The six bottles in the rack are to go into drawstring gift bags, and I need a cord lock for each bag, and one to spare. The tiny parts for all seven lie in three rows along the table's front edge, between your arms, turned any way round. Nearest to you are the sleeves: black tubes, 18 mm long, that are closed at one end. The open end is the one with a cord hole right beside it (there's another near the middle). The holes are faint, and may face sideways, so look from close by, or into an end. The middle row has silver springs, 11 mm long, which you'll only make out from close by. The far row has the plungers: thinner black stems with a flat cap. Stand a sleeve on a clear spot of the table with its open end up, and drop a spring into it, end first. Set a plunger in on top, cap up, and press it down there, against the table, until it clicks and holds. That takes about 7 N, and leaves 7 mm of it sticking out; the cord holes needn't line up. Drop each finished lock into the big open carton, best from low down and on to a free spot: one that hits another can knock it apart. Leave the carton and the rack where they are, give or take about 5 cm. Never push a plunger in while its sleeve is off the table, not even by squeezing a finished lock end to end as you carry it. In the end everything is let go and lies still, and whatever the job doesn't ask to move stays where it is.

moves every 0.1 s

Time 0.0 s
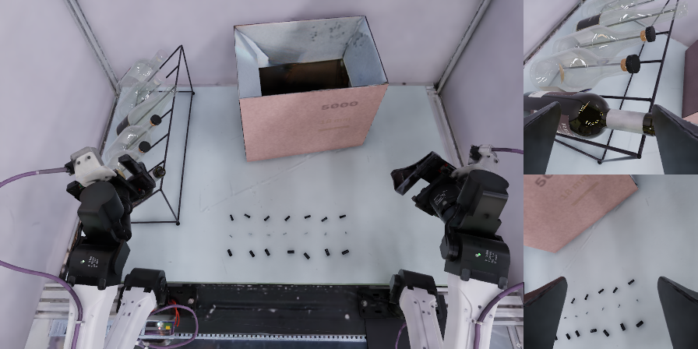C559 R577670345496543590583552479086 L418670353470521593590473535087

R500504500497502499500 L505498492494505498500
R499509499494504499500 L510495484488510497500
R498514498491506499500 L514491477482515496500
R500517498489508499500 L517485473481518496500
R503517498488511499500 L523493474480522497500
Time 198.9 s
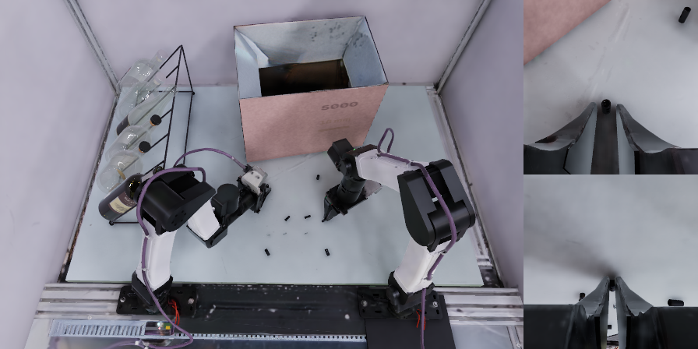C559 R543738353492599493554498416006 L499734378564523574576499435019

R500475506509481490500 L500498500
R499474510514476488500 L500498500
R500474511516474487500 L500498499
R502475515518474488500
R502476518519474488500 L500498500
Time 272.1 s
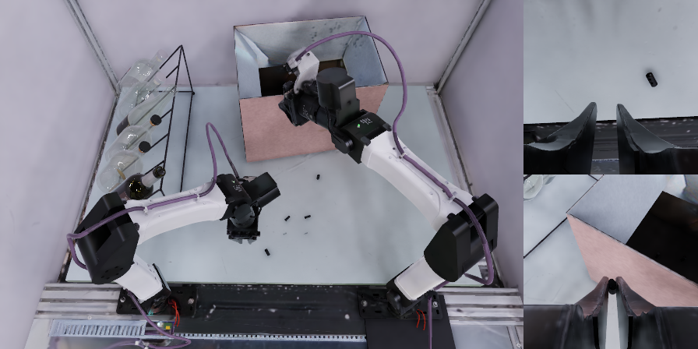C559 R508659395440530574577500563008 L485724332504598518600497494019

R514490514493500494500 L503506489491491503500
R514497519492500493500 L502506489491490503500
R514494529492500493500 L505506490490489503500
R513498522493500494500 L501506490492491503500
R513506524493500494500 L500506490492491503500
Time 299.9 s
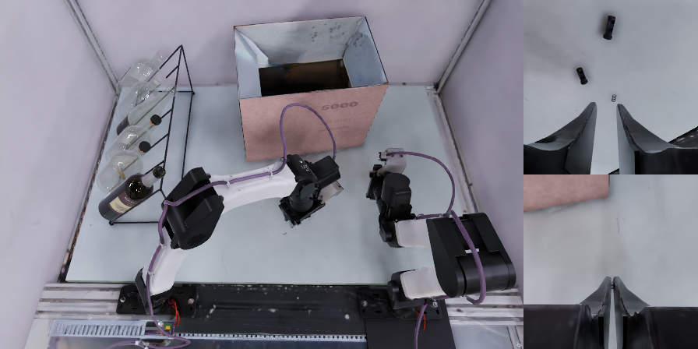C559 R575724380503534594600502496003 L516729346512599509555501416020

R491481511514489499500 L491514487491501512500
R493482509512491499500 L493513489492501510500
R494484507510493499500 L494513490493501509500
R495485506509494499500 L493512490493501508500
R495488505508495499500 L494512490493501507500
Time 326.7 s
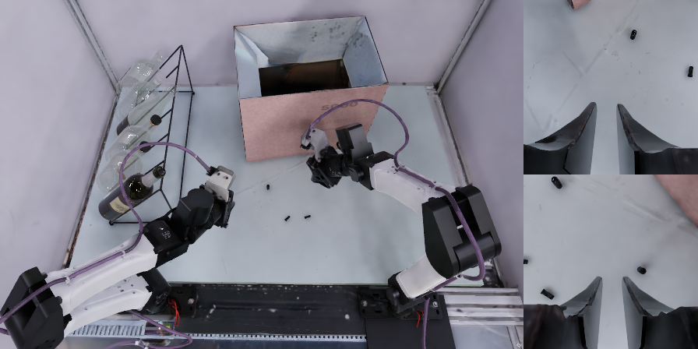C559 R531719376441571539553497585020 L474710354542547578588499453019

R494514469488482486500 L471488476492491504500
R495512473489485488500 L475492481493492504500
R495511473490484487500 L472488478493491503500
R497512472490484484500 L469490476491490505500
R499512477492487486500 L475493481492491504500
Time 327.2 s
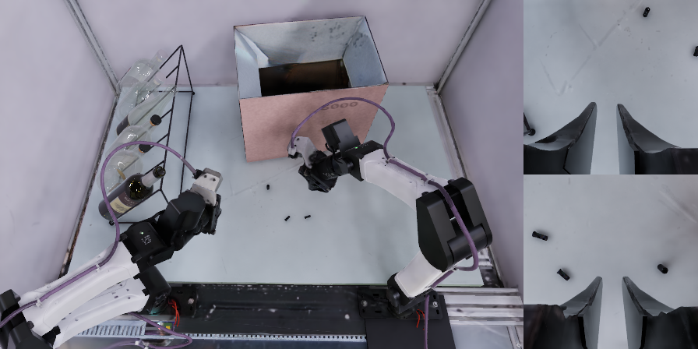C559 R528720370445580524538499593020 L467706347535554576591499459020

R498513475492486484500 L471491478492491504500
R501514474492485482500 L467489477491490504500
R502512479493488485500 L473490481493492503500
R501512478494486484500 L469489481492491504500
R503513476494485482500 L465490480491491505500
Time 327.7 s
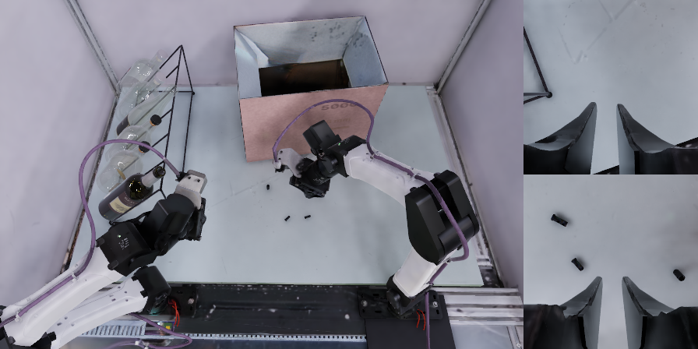C559 R526722364457590510520498598020 L457701338527563573594499466020

R503511480495487485500 L470492484493492504500
R502513479495486483500 L466487486492491502500
R505514478496485481500 L462489486489491503500
R505511482496488484500 L470491488491493502500
R504512481497486483500 L473489487491497502500
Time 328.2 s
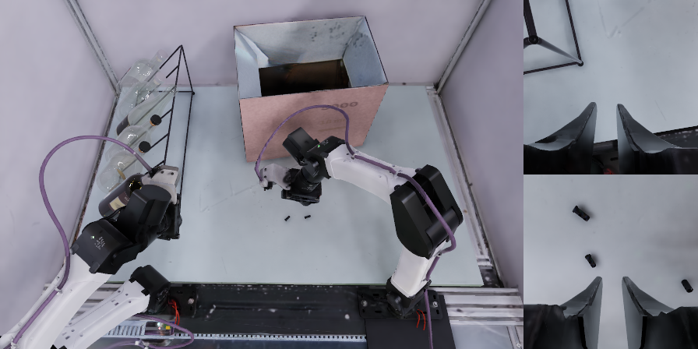C559 R523725359471596503501498600020 L444695335515571569598498480020

R506512482497487483500 L477493486490501503500
R506511484498488483500 L477491489491500502500
R505513484498487482500 L480491491492501502500
R507513485499487482500 L487494491492505502500
R507511487499487483500 L490495493493505502500
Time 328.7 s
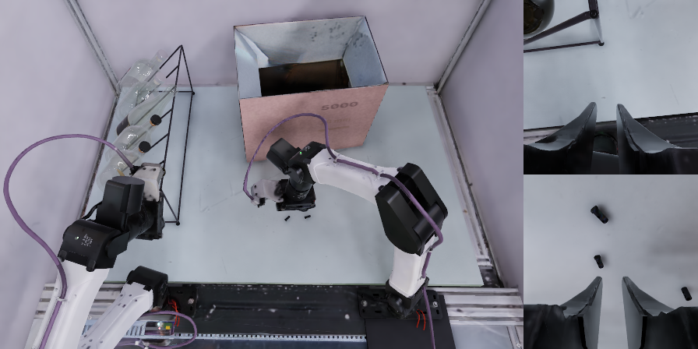C559 R522728355487599501485497599020 L434692332509578562599499487020

R508512487500487483500 L492494494495505501500
R509511489501488483500 L495495495496505501500
R509512490501488484500 L495494496497504501500
R508512491501489485500 L497494497497503501500
R509512493501490486500 L497493497497502501500
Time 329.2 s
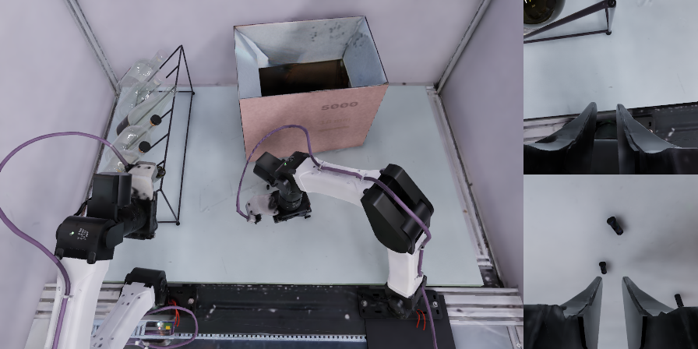C559 R521731353499600503470497595020 L432691330508581557599500486020

R509510493500493488500 L498494497
R510509494500494489500 L498495498498500500500
R509506494499496491500 L499497498
R509505494498498493500 L500497500
R509504493498499494500 L500497501
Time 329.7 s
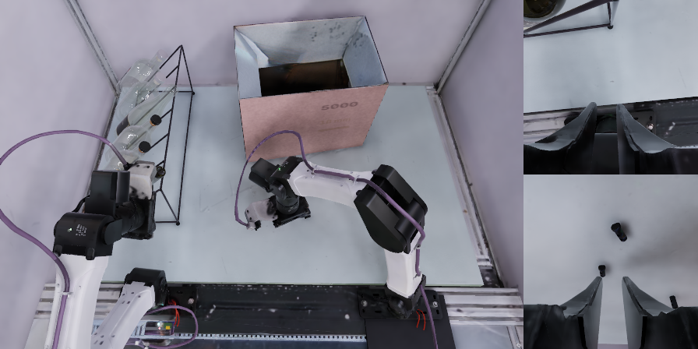C559 R521733353505600506465496593020 L431690329507583555599500486020

R509504493497499494500 L500497501
R508504493497499494500 L500497501
R508504493497499495500 L500498501
R506503494498499496500 L501498501
R503500497
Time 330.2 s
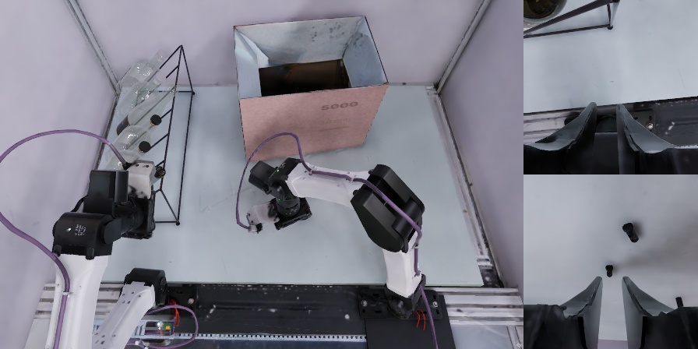C559 R523734352509600504464500593020 L431689329508583555599500486020

R502500498
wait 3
R500504500
R500507500
R500510500
R500511500
R501513500
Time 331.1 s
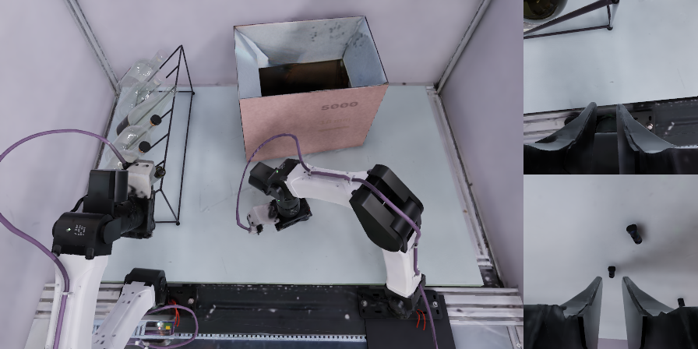C559 R524735351510599503463501593020 L431689329508583556599500486020

R501514499
R501513500
R501511500
R501508500
R501506500
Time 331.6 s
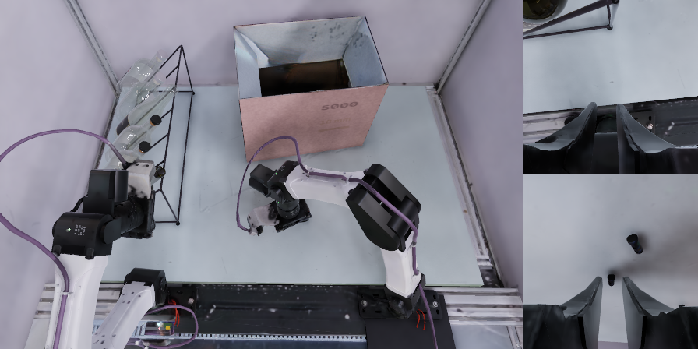C559 R523737352510599503463501593020 L431689329508583556599500486020

R502506499
R502506499
R502505499
R500503500
hold
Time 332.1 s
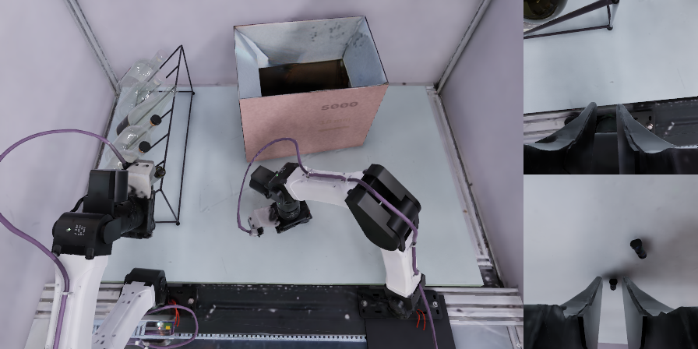C559 R524738351510599503463501593020 L431689329508583556599500486020

hold
hold
hold
hold
R501500500500501500485
R501500500500501500485
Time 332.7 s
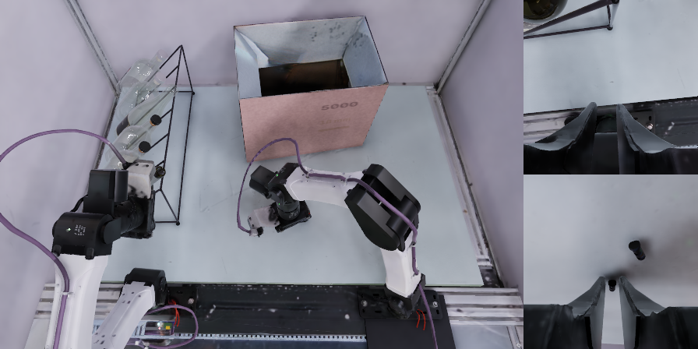C559 R524738351510599504463500593014 L431689329508583556599500486020

R501500500500501500491
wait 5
R499490501499502503500
R499481502498503506500
R498475505497507514500
R497469508495510520500
R497465511495512527500
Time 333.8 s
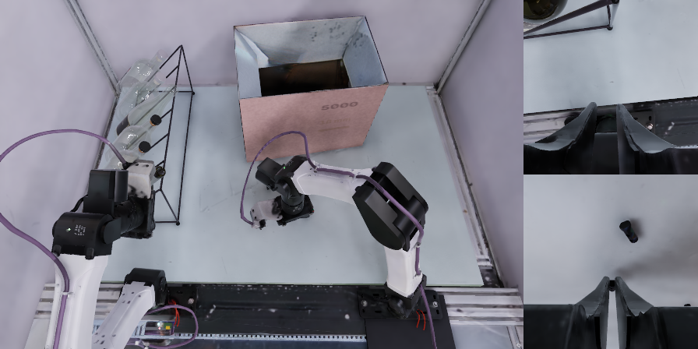C559 R525735353502600500470500596006 L431689329508583556599500486020

R496467510495512529500
R496472508495511530500
R493476510496510531500
R492477513497509532500
R492476516499509533500
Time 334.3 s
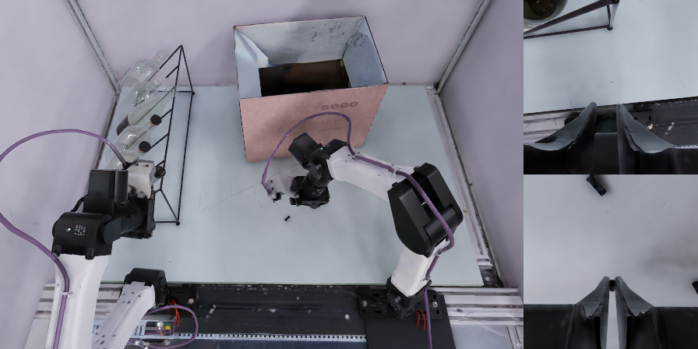C559 R530729358473596497490501600006 L431689329508583556599500486020

R491475519502508534500
R491474521504508534500
R490473523506507535500
R490472526508507535500
R490471528510507535500
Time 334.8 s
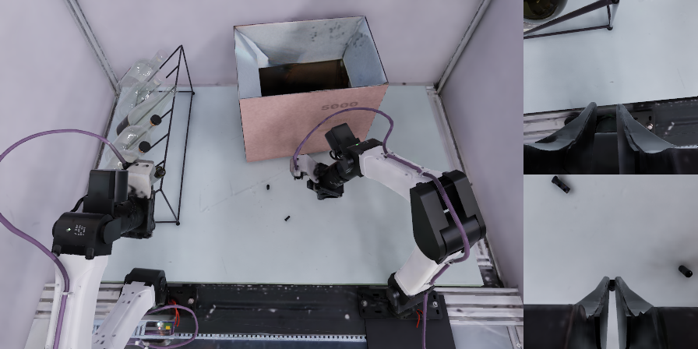C559 R534726364444583505507499600006 L431689329508583556599500486020

R490470529512507535500
R490468530514506535500
R491466531516506534500
R491463531519505534500
R492460531522505533500
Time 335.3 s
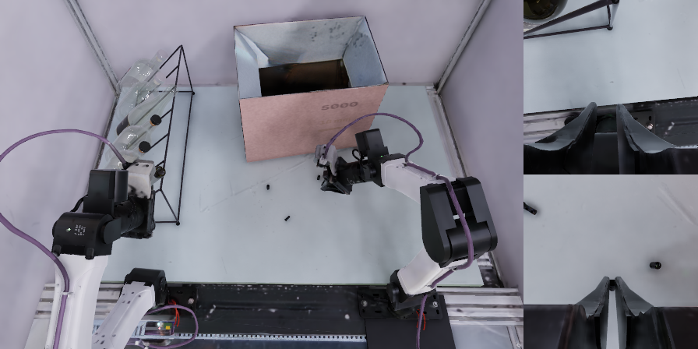C559 R537725372424561522524495597006 L431689329508583556599500486020

R492457528524504533500
R494455526525504532500
R494463517520504530500
R495470509515504527500
R495476505510502522500
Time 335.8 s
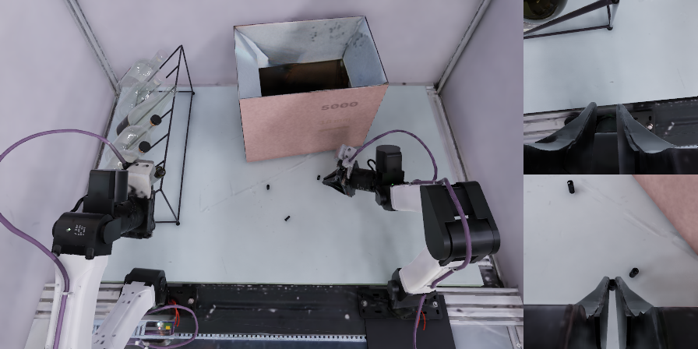C559 R539724375414533540539493592006 L431689329508583556599500486020

R495482503507501518500
R495482504506500514500
R495484503506499511500
R496486502505499508500
R497488501505498507500
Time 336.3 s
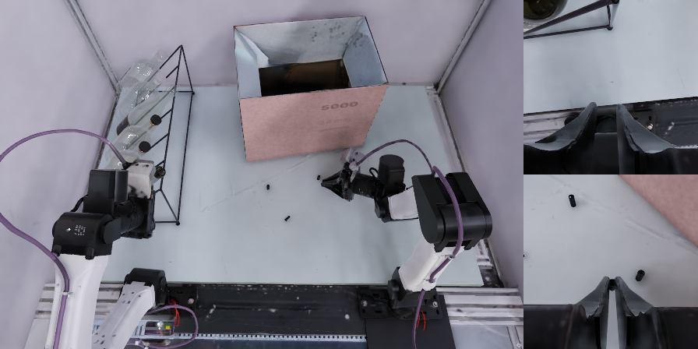C559 R538724375412522543544499590006 L431689329508583556599500486020

R497491500503498506500
R498494500502498505500
R498495499502498504500
R498492500503498503500
R498490501504497503500
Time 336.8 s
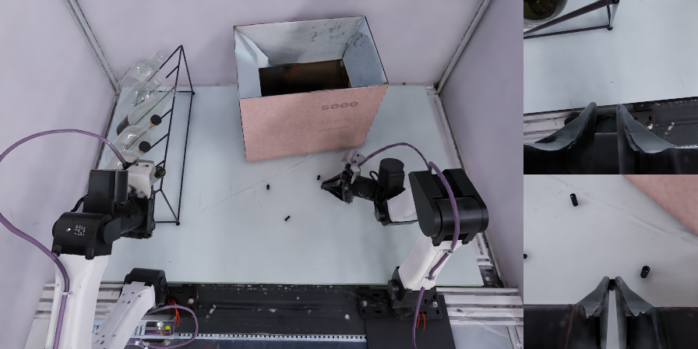C559 R538726374412521543545503589006 L431689329508583556599500486020

R498489502505497502500
R498489502505497502500
R498489502505497502500
R497489502505497502500
R498490502505498502500
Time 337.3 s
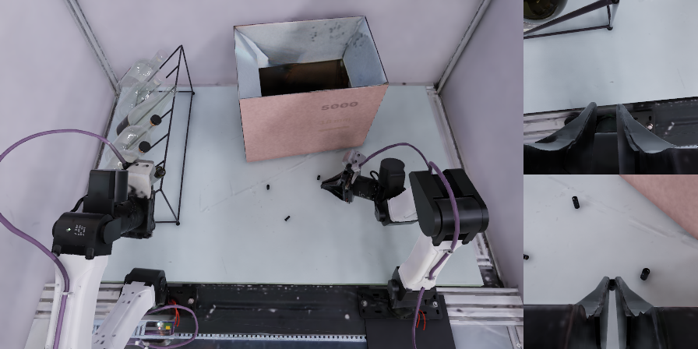C559 R538725374412519542544502590006 L431689329508583556599500486020

R498492502504498501500
R499495502
R500497502
R500498502
R500498503
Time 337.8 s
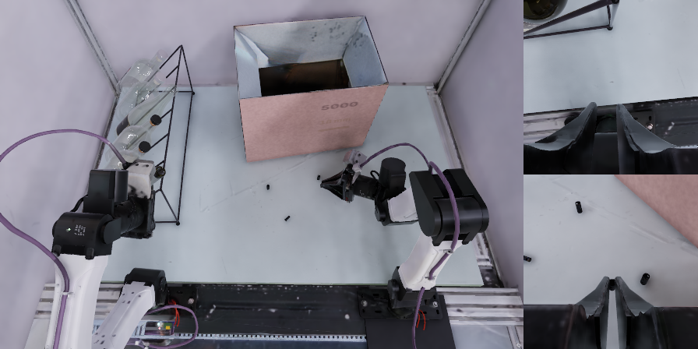C559 R537724374411518541542501591006 L431689329508583556599500486020

R500498503
R500498503
R500499502
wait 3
R500498510500501500494
R500496517500501500494
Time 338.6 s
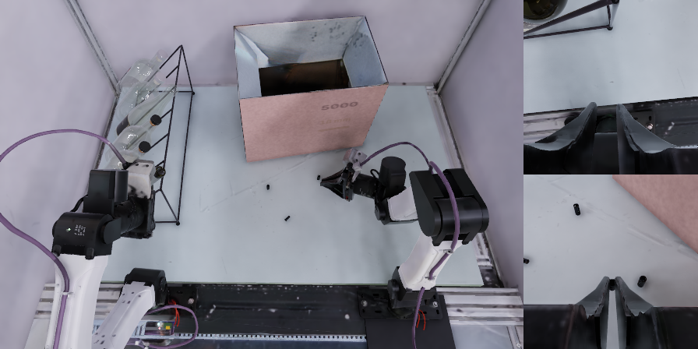C559 R537722375411517542542499591006 L431689329508583556599500486020

R500497519499501500494
R500503516497501500494
R500510511495501500494
R500511510495501499494
R500510509495501499494
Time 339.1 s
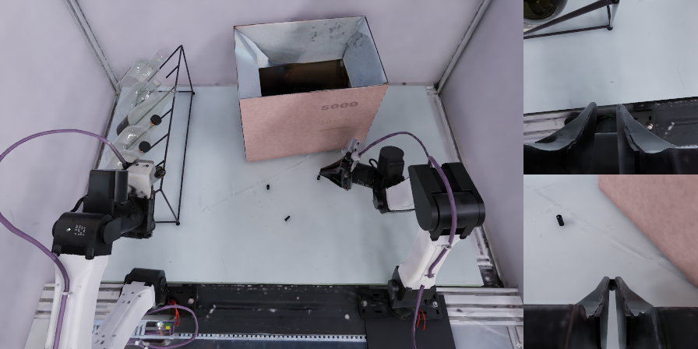C559 R537720382411516542542497591006 L431689329508583556599500486020

R500508509496502500494
R501508506496502500494
R502512503496502500494
R502513503497502500494
R501513503
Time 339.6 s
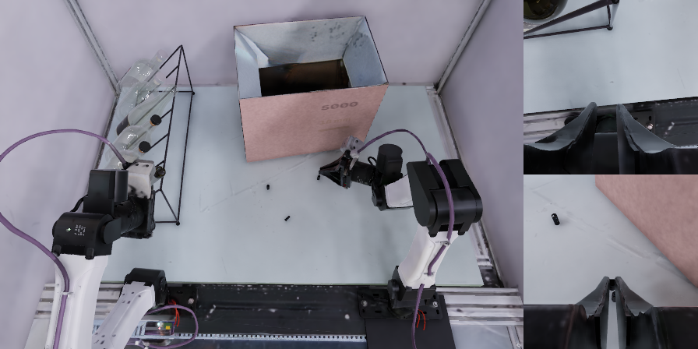C559 R537722384411517542542499591006 L431689329508583556599500486020

R501510503
R501505504
R501502504
R501502504
R501502503
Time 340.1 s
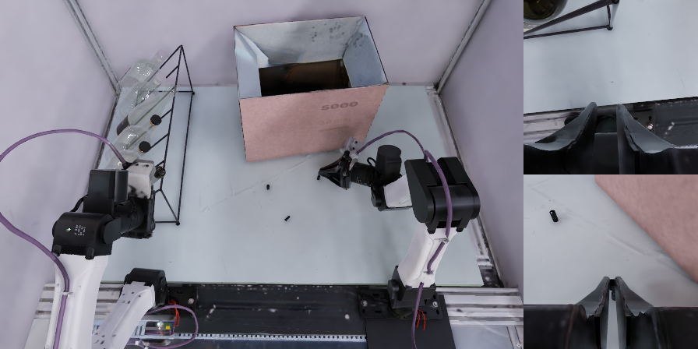C559 R537724384411517542542499591006 L431689329508583556599500486020

R501503502
R501503502
R501502502
hold
hold
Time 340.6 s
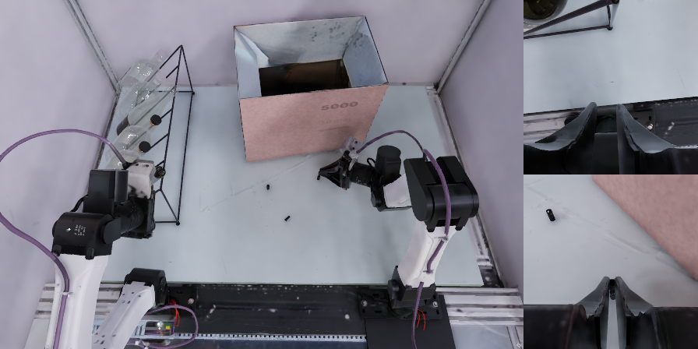C559 R537725384411517543543500590006 L431689329508583556599500486020

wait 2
R500503499
R500505498
R500508498
R500510497
R500510497
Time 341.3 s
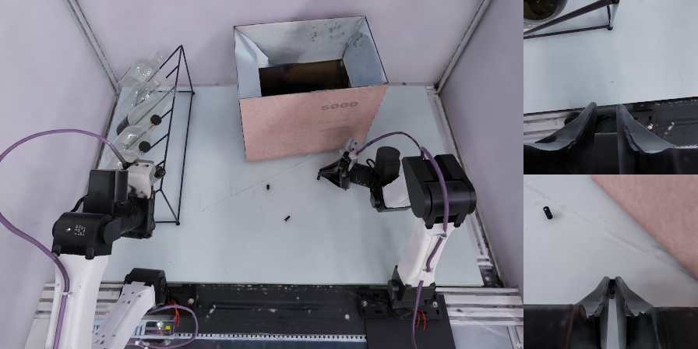C559 R537726385411517543544500590006 L431689329508583556599500486020

R500509497
R500509497
R500507496
R500505496
R500503496
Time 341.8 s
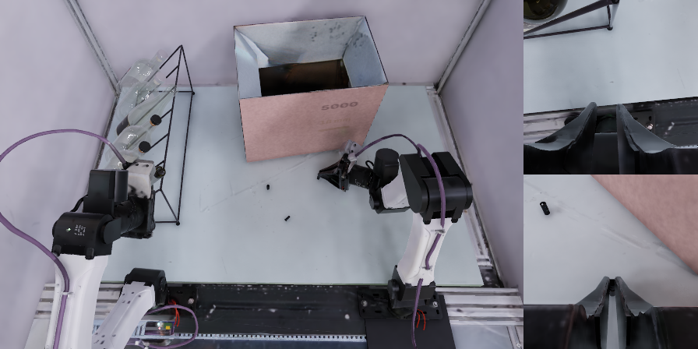C559 R537728385411517543544499590006 L431689329508583556599500486020

R500503496
R500503496
R500503495
R500503495
R500503495
R500503496
R500502498
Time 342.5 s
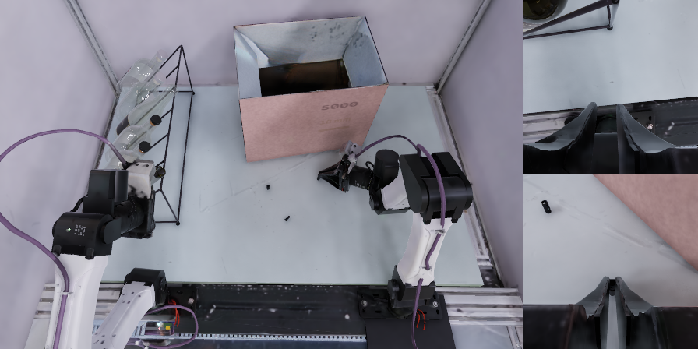C559 R537729384411517543544500590006 L431689329508583556599500486020

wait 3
R502513495494501499494
R503526490488502498494
R504536484482503497494
R505546478476503496494
R506552473472504496494
R507559468468504495494
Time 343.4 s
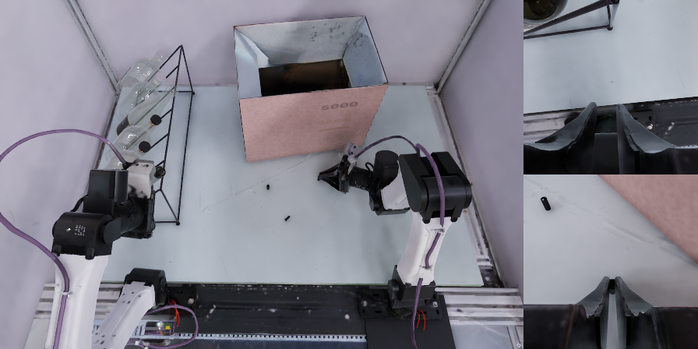C559 R537730384412518543544501590006 L431689329508583556599500486020

R506555469470504496494
R506554469471504496494
R504539478479502497494
R502524487487501498494
R501511494495500499494
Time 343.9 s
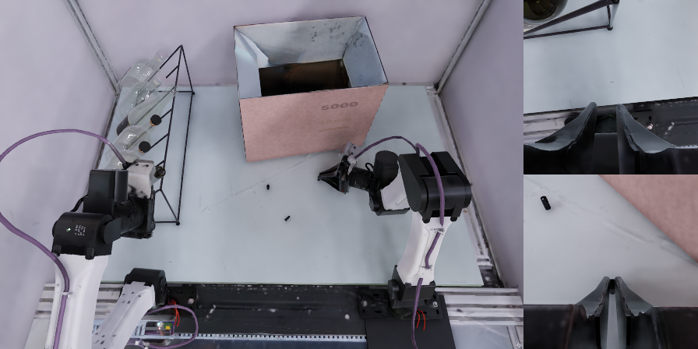C559 R537730384412518543544501590006 L431689329508583556599500486020

R499497501502498500494
R499499501501498500514
R499500501501499500514
R499500501501499500513
hold
hold
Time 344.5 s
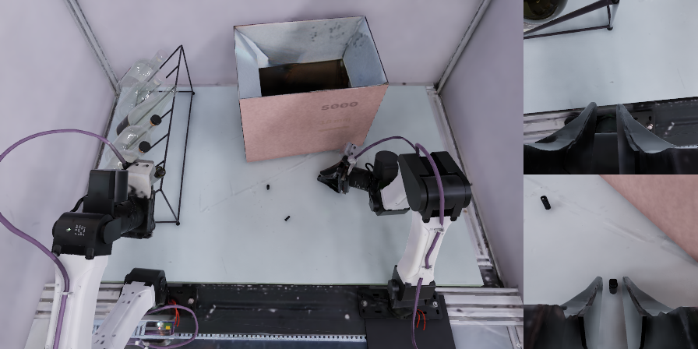C559 R537730384412518543544501590020 L431689329508583556599500486020

hold
hold
R499499501
R499498502
R499501502501499498500
R499504502500499496500
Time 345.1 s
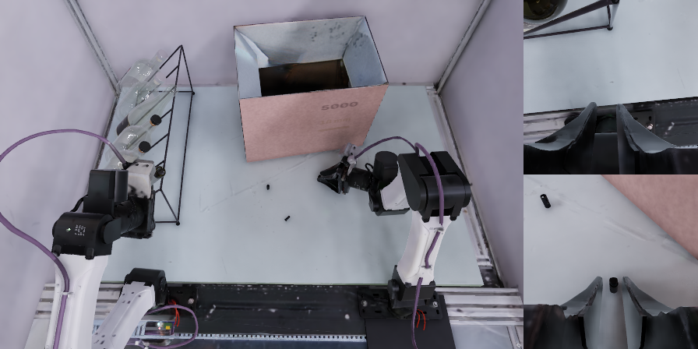C559 R537731384412518543544501590020 L431689329508583556599500486020

R499506503498499494500
R499505503498500495500
R499502503499500496500
R499498502
R498495502
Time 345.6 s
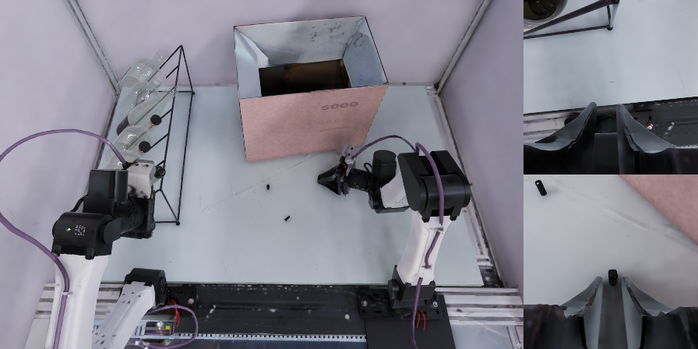C559 R538734384412523542543502590020 L431689329508583556599500486020

R498494503
R498493504
R498492504
R498493503
R499495501
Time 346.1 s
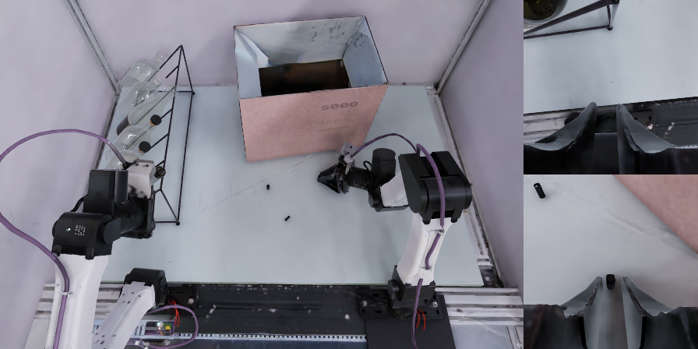C559 R537733385412524542543500590020 L431689329508583556599500486020

hold
hold
hold
R500501499500500500487
R500500499500500500487
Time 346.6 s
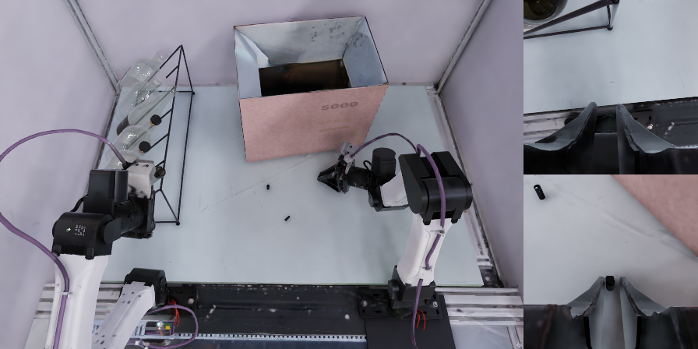C559 R537732385412524542543500590012 L431689329508583556599500486020

R500500499500500500491
hold
hold
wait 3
R502490498
R505479497
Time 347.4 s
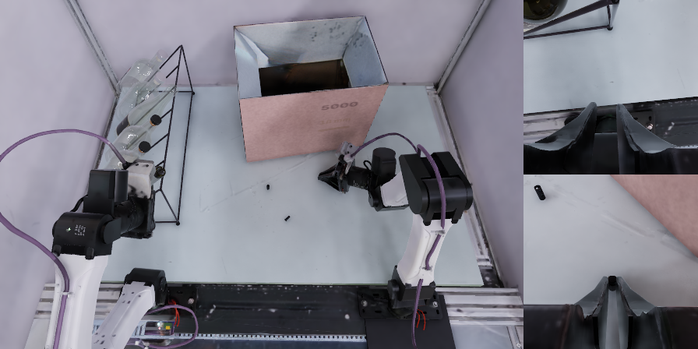C559 R537731385412524542543500590008 L431689329508583556599500486020

R506458498499503499500
R507444501498505498500
R506437504495509497500
R506437509492513496500
R505442510488515495500
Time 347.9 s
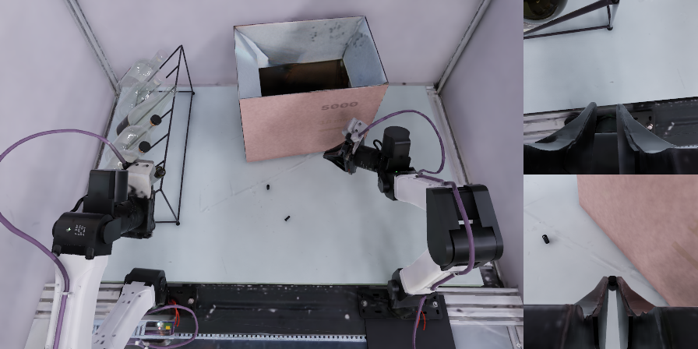C559 R538703387416522550549490587008 L431689329508583556599500486020

R504447508484516495500
R505450509482517495500
R506451509482517495500
R506451510482518495500
R507451510482518495500
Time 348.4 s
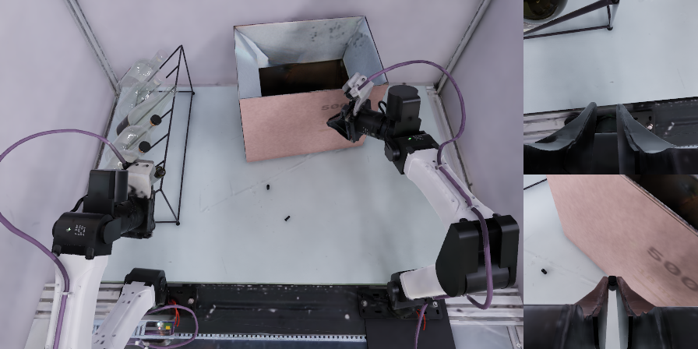C559 R538674393427529562562492578008 L431689329508583556599500486020

R507451515483518495500
R507454522483518495500
R505472539481518495500
R504490552480519495500
R503513555480517496500
